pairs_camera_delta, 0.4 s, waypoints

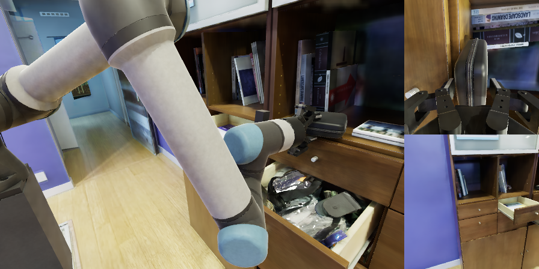R 309 -21 547, 82 -14 55, 3 -95 -29, 52. Camera 587, -9 -92 -37

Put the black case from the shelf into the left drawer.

position x=+0 y=+0 z=+0 rotation rx=-0.1 ry=-0.1 rz=-0.3 grip=-50
